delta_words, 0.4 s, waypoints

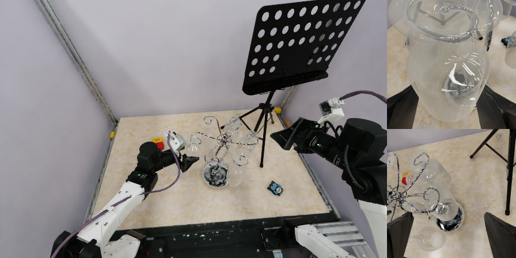R 296 444 334, -34 32 88, 89 41 19, 86. L -15 584 360, 87 8 49, 49 1 -87, 67. Camera 845, -1 77 64, 100 2 0

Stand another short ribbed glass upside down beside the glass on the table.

R right 0 L up 1 away 1 ccw 1 close 15
